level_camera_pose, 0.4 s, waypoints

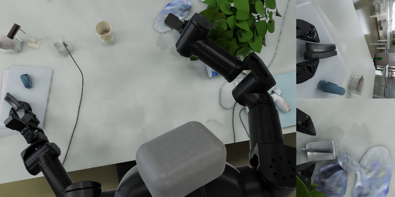R 190 1053 448, 6 98 21, 56 -21 81, 59. L -630 1094 156, -65 40 64, 70 -1 71, 38. Camera 1130, 0 98 17, 100 0 0
R548763362506598521556479581059 L343774289435540564570499571038

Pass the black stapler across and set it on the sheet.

R548763362506598521556480580060 L342775289435540565570500571000
